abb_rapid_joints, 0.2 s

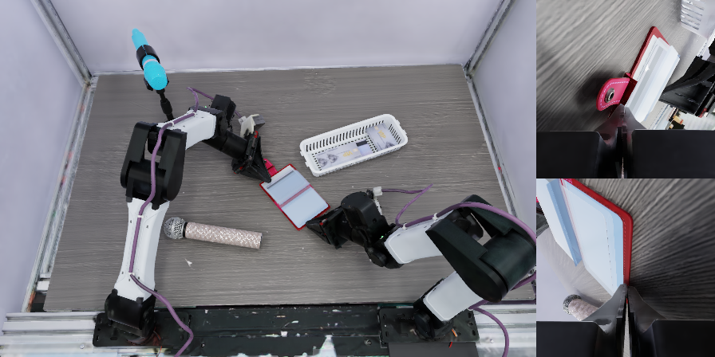R joints 37 89 17 30 0 89, 241 -76 11, 59 46 -67, -53 -41 -75, 0. L joints -18 140 100 -42 54 -13, 373 34 12, -18 -80 -58, -7 -58 81, 0. Camera -166 14 960, 49 2 -87, -1 -100 -2
T_ROB_R: MoveAbsJ [36.5,89.4,17.0,30.5,-0.3,89.5], vmax, fine, tool0;
T_ROB_R: g_MoveTo 0.0;
T_ROB_L: MoveAbsJ [-18.3,139.9,99.9,-42.0,54.0,-12.7], vmax, fine, tool0;
T_ROB_L: g_MoveTo 0.0;

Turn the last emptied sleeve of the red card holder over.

T_ROB_L: MoveAbsJ [-19.7,137.6,97.0,-40.0,52.1,-13.7], vmax, fine, tool0;
